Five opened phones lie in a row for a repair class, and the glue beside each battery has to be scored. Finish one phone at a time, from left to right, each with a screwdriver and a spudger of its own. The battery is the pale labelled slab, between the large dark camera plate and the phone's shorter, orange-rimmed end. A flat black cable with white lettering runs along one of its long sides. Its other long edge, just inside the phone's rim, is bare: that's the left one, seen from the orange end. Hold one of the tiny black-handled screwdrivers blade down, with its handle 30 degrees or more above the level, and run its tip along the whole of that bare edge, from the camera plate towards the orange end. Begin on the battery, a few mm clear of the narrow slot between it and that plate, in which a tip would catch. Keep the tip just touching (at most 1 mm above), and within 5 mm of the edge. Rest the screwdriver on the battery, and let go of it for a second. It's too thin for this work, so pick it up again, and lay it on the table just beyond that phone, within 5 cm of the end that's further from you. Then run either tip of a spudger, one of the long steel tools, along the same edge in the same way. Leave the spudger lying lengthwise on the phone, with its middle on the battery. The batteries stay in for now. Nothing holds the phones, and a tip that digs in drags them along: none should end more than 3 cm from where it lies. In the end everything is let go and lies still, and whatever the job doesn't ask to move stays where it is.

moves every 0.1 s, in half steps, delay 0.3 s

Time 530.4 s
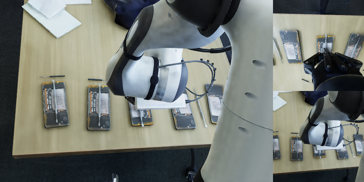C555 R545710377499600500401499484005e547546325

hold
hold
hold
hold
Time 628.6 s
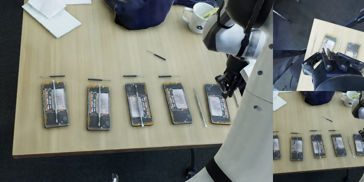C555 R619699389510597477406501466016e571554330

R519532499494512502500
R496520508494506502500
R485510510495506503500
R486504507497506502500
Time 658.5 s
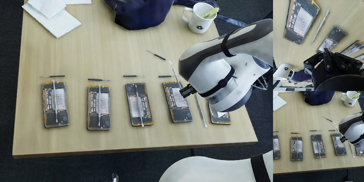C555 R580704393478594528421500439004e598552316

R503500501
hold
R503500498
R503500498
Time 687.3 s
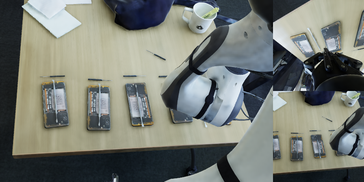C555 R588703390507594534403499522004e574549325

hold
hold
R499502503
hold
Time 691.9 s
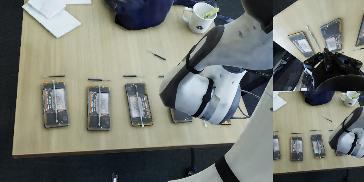C555 R588704392508594534403500523004e573550327

hold
R501500502
R499500503
hold
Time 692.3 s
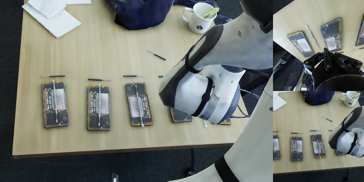C555 R588704393508594535403500523004e573551327

R499500503
hold
R498500501
R498500501
hold
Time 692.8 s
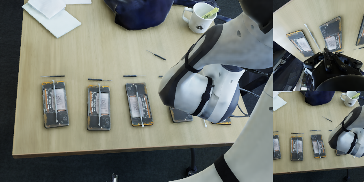C555 R588704394508593535403500523004e573551328

R498500501
R498500501
R499500503
hold
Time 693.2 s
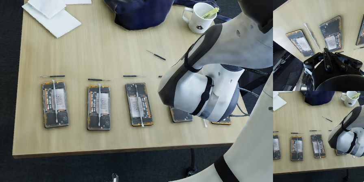C555 R588704394508593535403500523004e573551328

hold
R498500501
R498500501
R499500503
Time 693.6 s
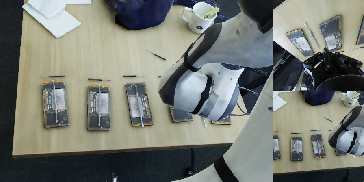C555 R588704395508593535403500523004e572551328

hold
R499500503
hold
R499500503
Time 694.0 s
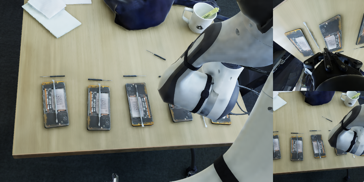C555 R588704395508594534403500523004e572551328

hold
hold
hold
hold
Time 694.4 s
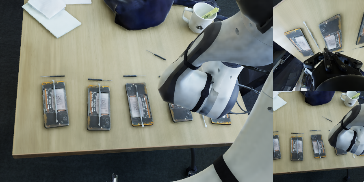C555 R587704396508594534403500523004e572551328

hold
R498500501
R499500503
R499500503
R501500504
R501500504
R498500504
R498500504
R498500504
hold
R501500504
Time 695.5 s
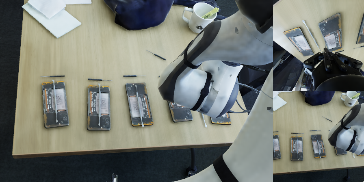C555 R587704397508594534403500523004e572551328

hold
R501500504
hold
R499500503
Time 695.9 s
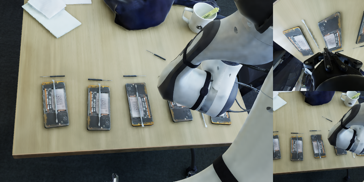C555 R587704397508594534403500523004e572551328

R499500503
R499500503
R499500506
R499500506
R499500506
hold
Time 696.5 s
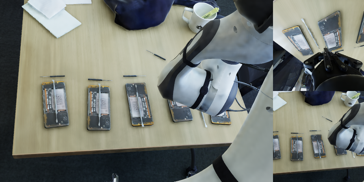C555 R587704398508594534403500523004e571551328

hold
R499500503
hold
R501500504
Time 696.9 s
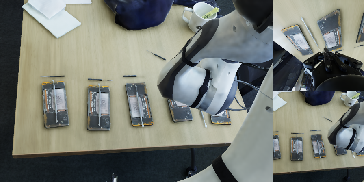C555 R587704399508594534403500523004e571552329

R501500504
R501500504
R499500503
R498500504
R498500504
R498500504
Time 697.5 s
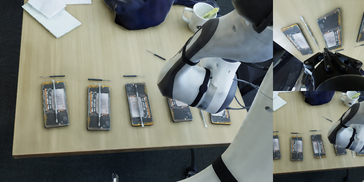C555 R587704399508594534403500523004e571552329

R501500504
hold
R501500504
hold
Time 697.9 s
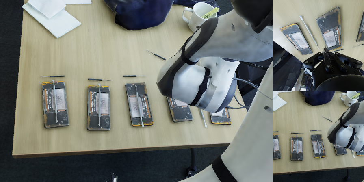C555 R587704400508594534403500523004e571552329

R499500503
R499500503
R499502503
R499500503
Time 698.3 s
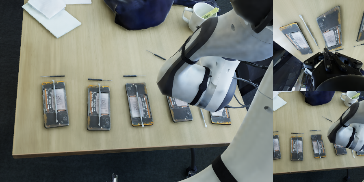C555 R587704400508594534403500523004e571552329

R499500506
R499500506
R499500506
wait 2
R499500503
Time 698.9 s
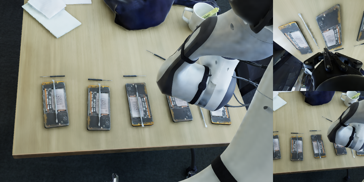C555 R587704401508594534403500523004e570552329

hold
R501500504
R501500504
R499500506
R498500504
R498500504
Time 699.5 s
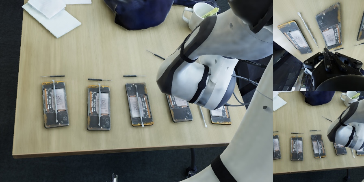C555 R586704402508594534403500523004e570552329

hold
R499500503
R501500504
hold
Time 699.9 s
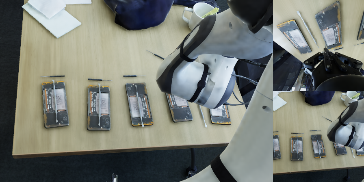C555 R586704402508594534403500523004e570552330

R501500504
hold
hold
hold
hold
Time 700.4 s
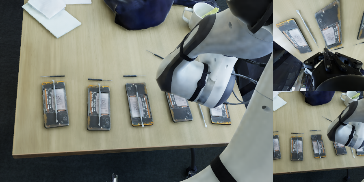C555 R586704403508594534403500523004e570553330

hold
R498500501
R499500503
R498500504
R499502506
R499502503
R499502503
R499500503
R501500504
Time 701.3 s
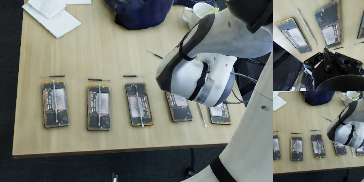C555 R586704404508594534403500523004e569553330

R501500504
hold
R499500503
R499500503
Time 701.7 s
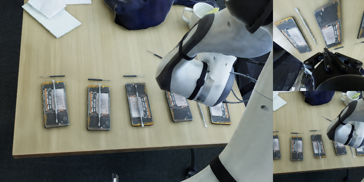C555 R586704404508594534403500523004e569553330

R498500504
R498500504
R499500503
R499500503
R501500504
R501500504
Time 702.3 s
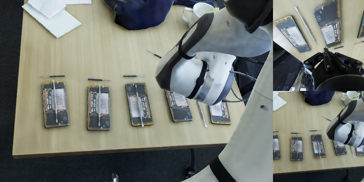C555 R586704405508594534403500523004e569553330

R501500504
R499500503
R498500504
R498500504
R498500504
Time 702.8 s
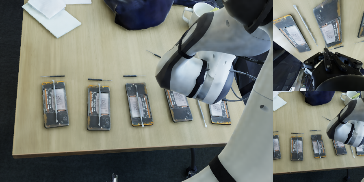C555 R586704406508594534403500523004e569553330

R499500503
R501500504
hold
R501500504
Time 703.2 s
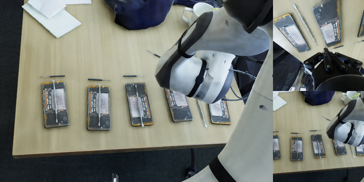C555 R585704406508594534403500523004e569553331

R498500504
R498500504
R498500504
hold
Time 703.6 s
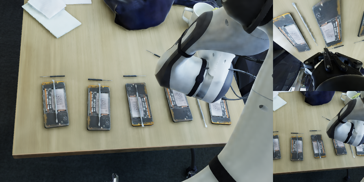C555 R586704407508594534403500523004e569554331

R499500503
R501500504
R501500504
R501500504
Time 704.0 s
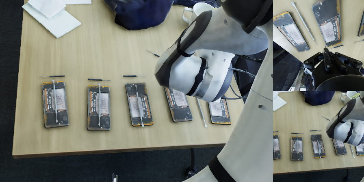C555 R585704407508594534403500523004e568554331

R498500504
R498502504
R498502504
hold
R501500504
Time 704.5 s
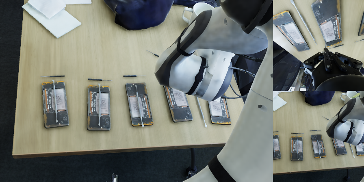C555 R585704408508594534403500523004e568554331

hold
R501500504
hold
R498500504
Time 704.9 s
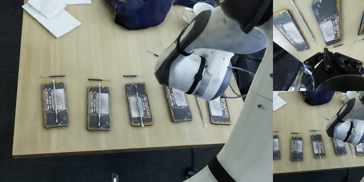C555 R585704408508594534403500523004e568554331

R498500504
R498500504
hold
R501500504
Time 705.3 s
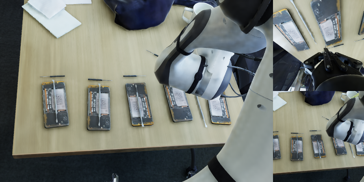C555 R585704409508594534403500523004e568554331

hold
R501500504
hold
R499500503
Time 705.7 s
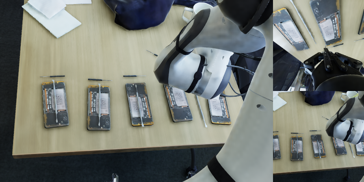C555 R585704409508594534403500523004e568554331

R498500504
R498500504
R499500506
R501502504
hold
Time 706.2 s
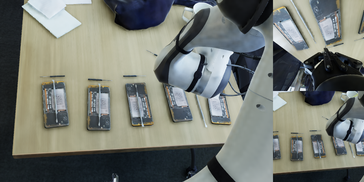C555 R585704410508594534403500523004e567554331

hold
hold
hold
hold
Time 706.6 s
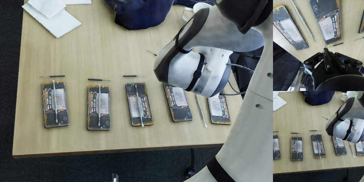C555 R585704411508594534403500523004e567555332

R497488492497498499496
R497474485494496502496
R492470467479484504496
R489466447464474507496
R488468431454464507496
R489470423448458506496
R488480417446456505496
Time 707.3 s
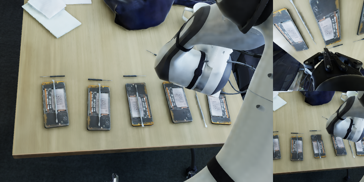C555 R584704408506596528402500521004e567553331

R484492415443454502496
R486506413447456499496
R486516413449456496496
R491524429465468494496
